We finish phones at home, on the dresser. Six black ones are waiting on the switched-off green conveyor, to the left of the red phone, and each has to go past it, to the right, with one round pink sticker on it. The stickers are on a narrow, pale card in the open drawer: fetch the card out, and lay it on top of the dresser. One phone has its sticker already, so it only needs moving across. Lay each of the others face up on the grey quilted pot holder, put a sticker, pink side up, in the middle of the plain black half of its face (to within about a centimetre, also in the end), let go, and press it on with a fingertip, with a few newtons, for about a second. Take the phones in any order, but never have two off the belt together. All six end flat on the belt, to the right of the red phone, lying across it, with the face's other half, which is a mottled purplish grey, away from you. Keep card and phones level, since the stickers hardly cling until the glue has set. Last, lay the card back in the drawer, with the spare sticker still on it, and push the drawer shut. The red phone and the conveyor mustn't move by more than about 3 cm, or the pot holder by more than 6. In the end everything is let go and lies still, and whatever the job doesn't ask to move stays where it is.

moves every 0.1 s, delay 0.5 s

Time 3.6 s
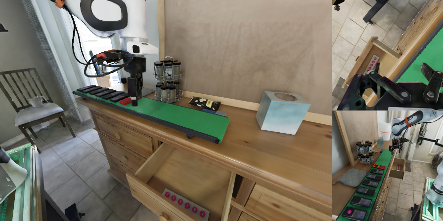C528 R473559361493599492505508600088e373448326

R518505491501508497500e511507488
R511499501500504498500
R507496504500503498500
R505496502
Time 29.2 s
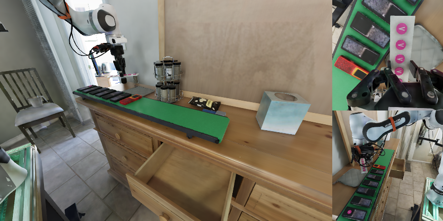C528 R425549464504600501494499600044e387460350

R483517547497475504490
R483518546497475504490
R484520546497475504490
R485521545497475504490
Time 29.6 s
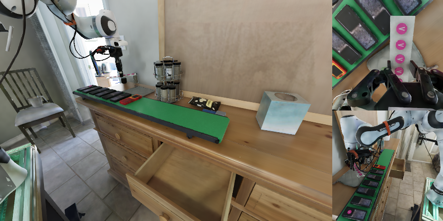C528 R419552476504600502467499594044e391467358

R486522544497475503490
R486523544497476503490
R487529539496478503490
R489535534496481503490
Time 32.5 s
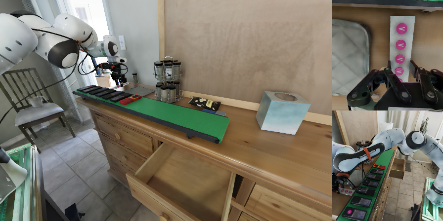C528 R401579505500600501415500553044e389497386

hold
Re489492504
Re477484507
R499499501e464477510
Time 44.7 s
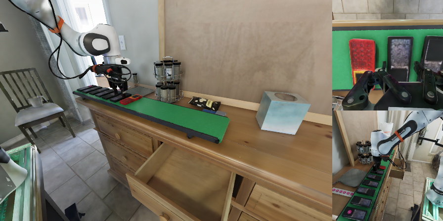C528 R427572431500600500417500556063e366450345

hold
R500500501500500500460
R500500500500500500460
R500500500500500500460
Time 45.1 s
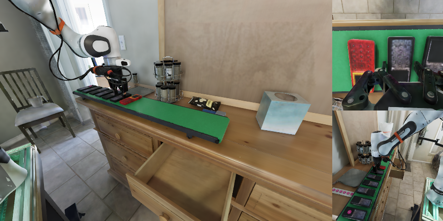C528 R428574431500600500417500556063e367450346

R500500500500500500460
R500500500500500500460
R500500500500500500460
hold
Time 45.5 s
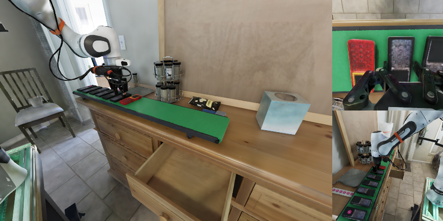C528 R427574431500600500417500556053e367450346

hold
hold
hold
R500491500
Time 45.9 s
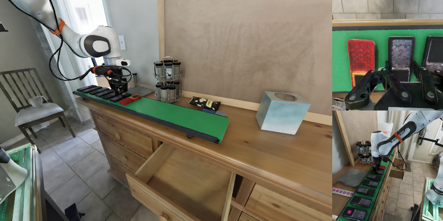C528 R427574431500600500417500556053e366450346

R500483500
R501472505500504500490
R501461510500508500490
R502465518499516501490
R502473524499522501490
R503485529498526501490
R504493532497528501490
R506499534497529502490
R508501536497530502490
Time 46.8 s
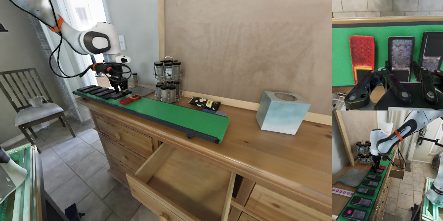C528 R428567434501600502420500560053e366449345

R509501536497530502490
R509500536497530502490
R509499536497530501490
R508498536497530501490
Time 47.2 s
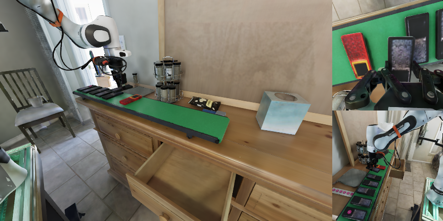C528 R428563441501600503434499575053e366450347

R508498536497530501490
R508499536497530502490
R509499536497530502490
R509500536497530502490
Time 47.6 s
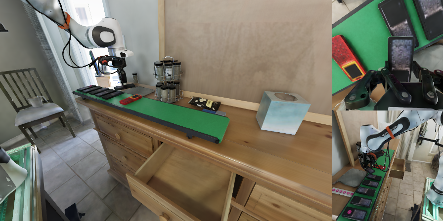C528 R430564453501600503460498592053e369455356

R509500536497530501490
R509500536497530501490
R509500536497531501490
R509500536497531502490
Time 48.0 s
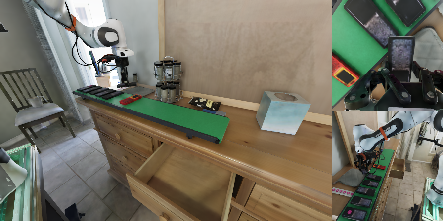C528 R431563463501600503487497599053e371459363

R509504535497530502490
R509507535497530501490
R508517530497527501490
R506523524497523501490
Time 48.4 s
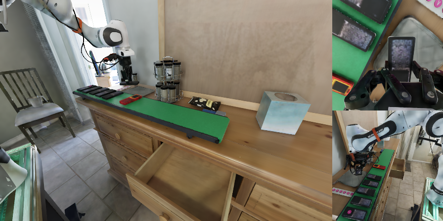C528 R432563473501600503515497599053e373466371

R505521516497516501490
R504520508497511501490
R503517503497508501490
R502514500497507501490
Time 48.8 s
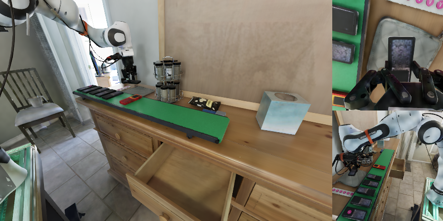C528 R434565483500600503541497591053e374474378

R502512500498506501490
R502508500498505501490
R502507500499504500490
R502507500499504500490
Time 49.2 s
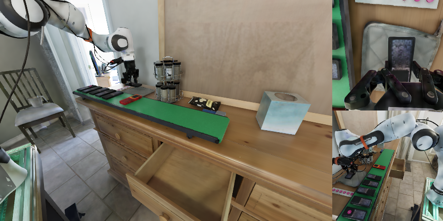C528 R434572487500600502550498587053e375480383

R502508500499504500490
R502510500499504500490
R502509500499504500490
R502506500500504500490
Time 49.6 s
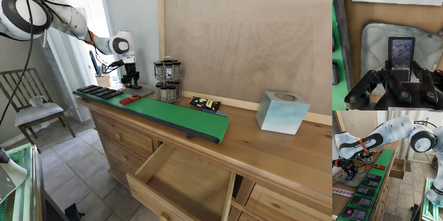C528 R434576486500600500551500586053e376482384

R502504500500504500490
R501502499500504500490
R501501498499504500490
R501501498499504500490
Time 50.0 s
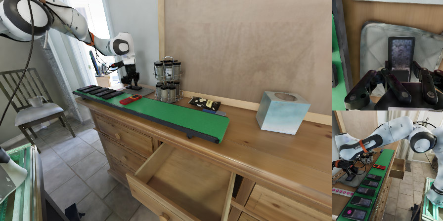C528 R434578486500600500551500586053e376483384

R501501498499504500490
R500501498
hold
hold
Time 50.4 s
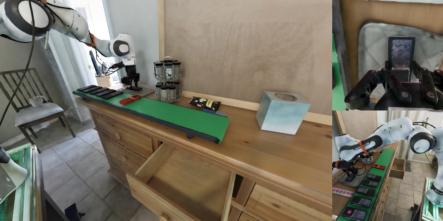C528 R434578487500600501551499586053e376483385

hold
R500501499
R500503498
R500505498
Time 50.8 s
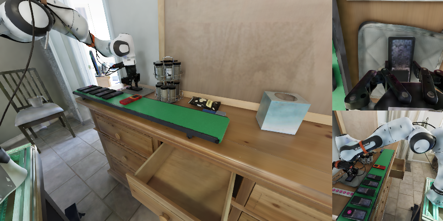C528 R434579487500600500554499584053e376483385

R499507498
R499508498
R499508499
R500507499
R500507499
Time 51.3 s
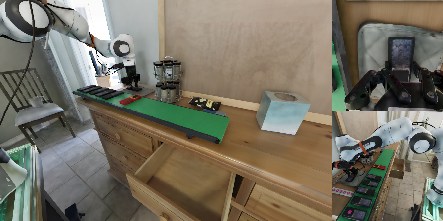C528 R434579487500600500554500584053e376483385

R500505500
R500504500
R500504500
R500504500
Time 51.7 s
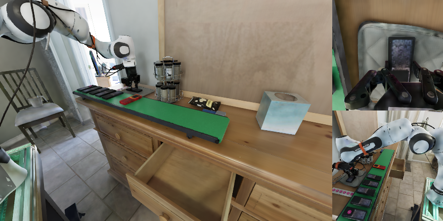C528 R434581486500600499554501584053e376484385

R500504500
R500504500
R500503500
R500503499
R499503498
R499503498
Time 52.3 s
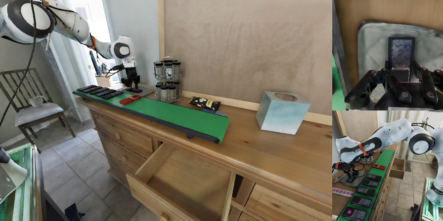C528 R434582486500600499554501584053e376484385

R499503497
R499502497
R499502497
R499502498
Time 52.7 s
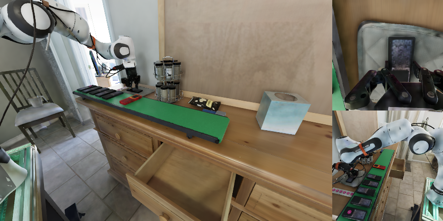C528 R434582487500600500554500584053e376484385

R499502498499499501515
R499502498499499501515
R499502498499499501515
R499500499500499501509
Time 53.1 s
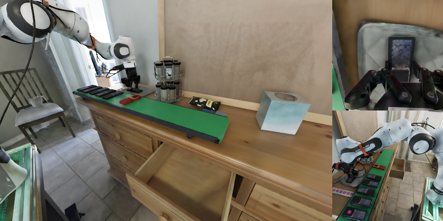C528 R434582487501600500554499584053e376484385

R501495503
R501495503
R501495503
R501495503
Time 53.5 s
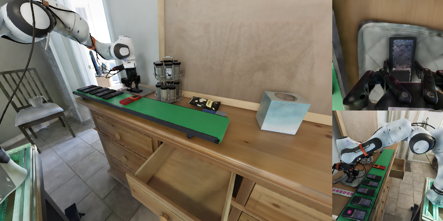C528 R434584485500600499554501584068e376484385

R501495503
R501496503
R500497502
R500489501
R500482500
R495473499500496501500
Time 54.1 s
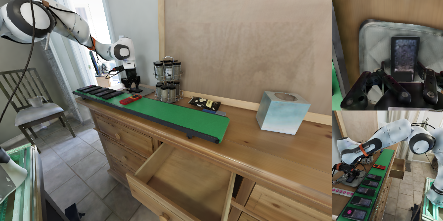C528 R434584485500600499554501584068e376484385

R490467498499491501500
R482474497498484501500
R476483498498479501500
R473494497497476500500
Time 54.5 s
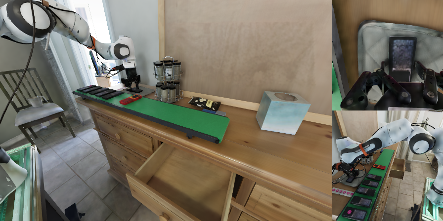C528 R435581487501600501554499584068e376483385

R473501494497474499500
R473504492496473498500
R473503492497472498500
R474502493497472498500
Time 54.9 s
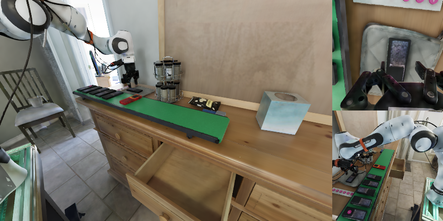C528 R432574488500600503545498589068e375481384

R475501493498472497500
R476501494499472497500
R476501494499472497500
R476501494499472497500
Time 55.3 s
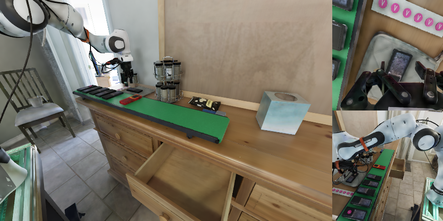C528 R424573490498600502520498598068e374479383

R476501494499473497500
R477502494499473496500
R477502494499472496500
R477502494499472496500
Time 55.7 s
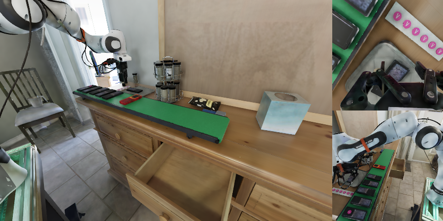C528 R415573491497600501488498599068e372477382

R477502495499472497500
R477502495499472497500
R478502495499472497500
R479503495500472496500
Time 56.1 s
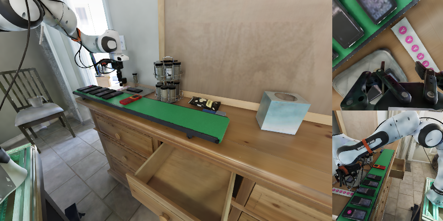C528 R408573492497600501461498592068e370475381

R479503495500473496500
R486503493500481496500
R490507491499486496466
R494510489499490496466
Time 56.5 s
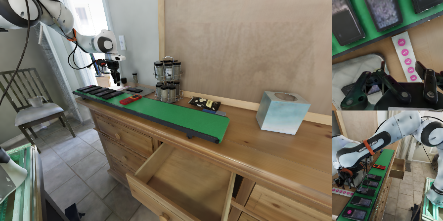C528 R400573492497600500436498577068e369474380

R496512489499492497469
R496512489500493497479
R498509490500495497488
R499508490500497497500
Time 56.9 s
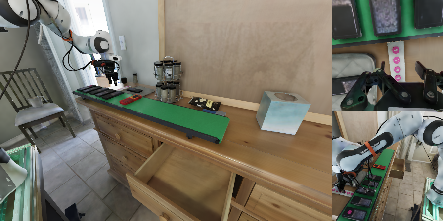C528 R393573493497600500421497561065e368473380

R500508490499498496500
R501509490499499496500
R501509490500499497500
R501507491500499497500
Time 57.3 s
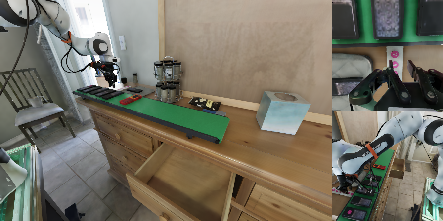C528 R392576492497600500417497556035e368473380

R501505491500499497500
R502502492500499497500
R502501493500499497500
R502500493500500497500
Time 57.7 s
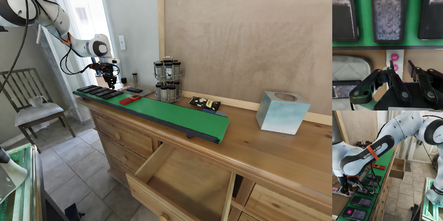C528 R391578491497600500416498555034e367472380

R502501493499500497500
R502501493
R501500496
R501500498
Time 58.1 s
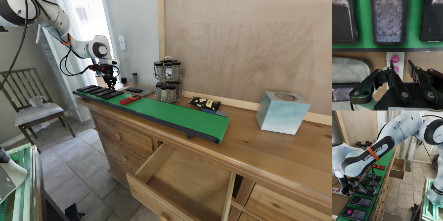C528 R391579490497600500416497554034e367472379

hold
hold
hold
hold
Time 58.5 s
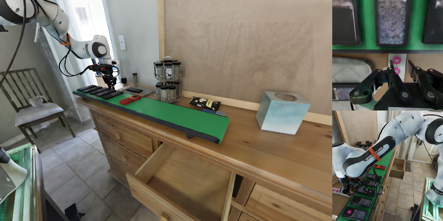C528 R391579489499600500415499553034e367471379

R500504500
R500507499
R500510499
R500511499
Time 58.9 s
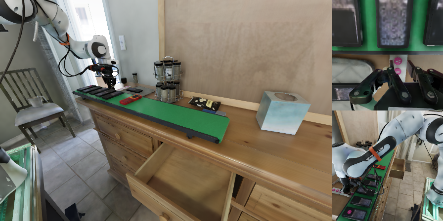C528 R391579488500600499416500554034e367471378

R501511500
R501511501
R502511502
R502511503
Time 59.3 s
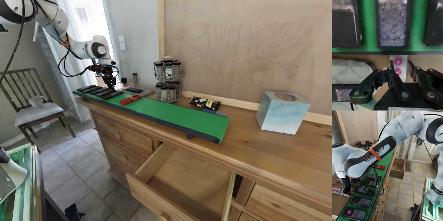C528 R391580488500600499416500554034e367471378

R502510503
R503508504
R503507504
R503506504
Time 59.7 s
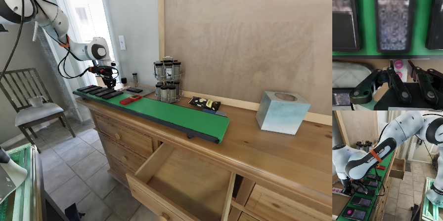C528 R391582487500600499416500554034e367471378

R503506504
R503506504
R503505504
R503503504
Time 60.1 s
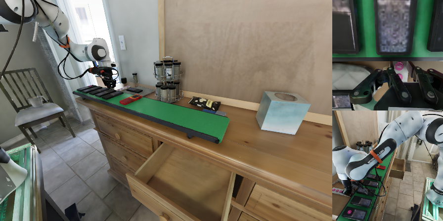C528 R391583487500600499416500554034e367471379

R503502503
R503502503
R502502502
R502502501
hold
